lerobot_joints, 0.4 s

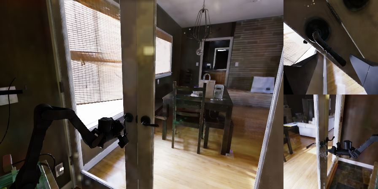R joints 0 110 48 52 -18 37, 507 53 136, 94 30 -17, 13 -76 -64, 68. Camera 27 -608 546, 68 70 -22, 71 -70 0
{"j1.pos": 0.0, "j2.pos": 110.3, "j3.pos": 48.1, "j4.pos": 51.7, "j5.pos": -17.7, "j6.pos": 37.2, "grip.pos": 79}

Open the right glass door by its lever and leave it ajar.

{"j1.pos": -0.9, "j2.pos": 109.7, "j3.pos": 40.7, "j4.pos": 64.7, "j5.pos": -11.8, "j6.pos": 47.9, "grip.pos": 79}
